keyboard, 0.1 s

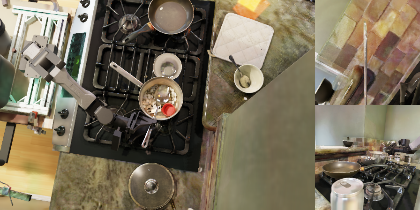R -23 1424 186, 95 2 -30, -18 84 -51, 40. Camera 1582, 0 98 18, 100 0 0

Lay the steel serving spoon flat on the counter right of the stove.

> x40
